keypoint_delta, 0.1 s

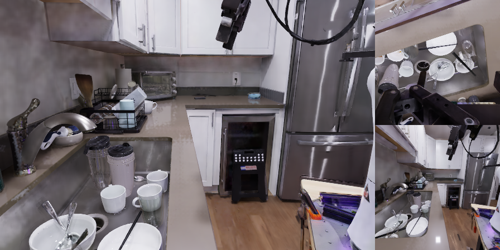R 70 -39 468, -30 95 3, -27 -6 -96, 88. Camera 323, 0 25 97, 100 -1 0

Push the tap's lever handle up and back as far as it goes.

R416488529485494504487495504
